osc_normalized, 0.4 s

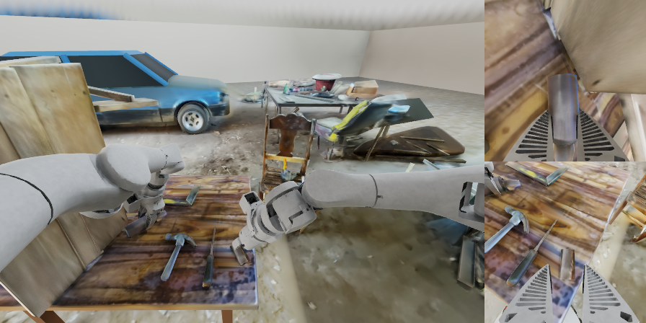R 479 16 111, 42 25 -87, 50 -86 0, 61. L 629 432 35, 9 42 -90, 62 69 38, 45. Base. Camera 48 25 667, 87 0 -50, 0 -100 0

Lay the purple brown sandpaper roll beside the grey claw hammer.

[0.000, 0.000, 0.000, 0.000, 0.000, 0.000, -0.04, -0.009, -0.009, 0.014, -0.012, 0.009, 0.002, 1.00, 0.000, 0.000, 0.001]
